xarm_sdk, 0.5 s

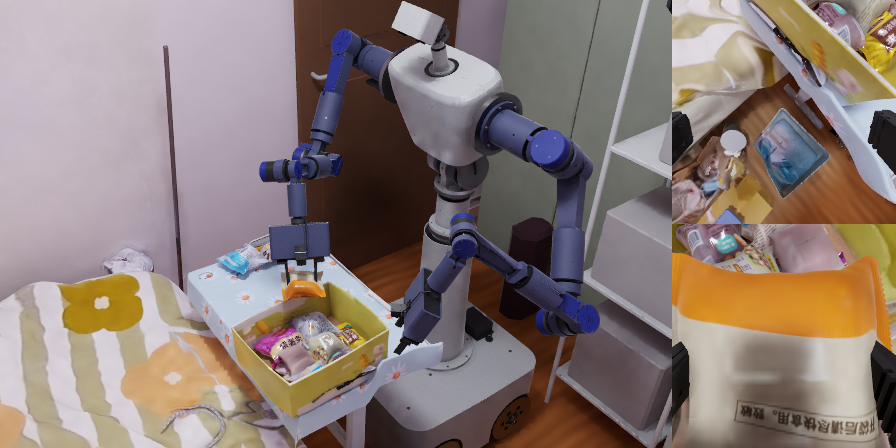R 539 103 191, 23 44 -87, 88 -47 0, 61. L 471 413 213, 32 -27 -91, -64 -76 0, 82. Camera 1245 1294 1315, -46 -68 -56, -83 56 0
right.set_servo_cartesian([539.0, 103.2, 191.3, 180.0, -29.7, 62.1])
right.set_gripper_position(634)
left.set_servo_cartesian([470.7, 413.2, 213.0, -179.8, -24.8, -40.3])
left.set_gripper_position(847)

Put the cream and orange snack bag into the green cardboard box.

right.set_servo_cartesian([519.3, 184.8, 126.2, 180.1, -29.8, 71.5])
right.set_gripper_position(604)
left.set_servo_cartesian([471.5, 410.5, 213.3, -179.8, -24.8, -40.3])
left.set_gripper_position(850)
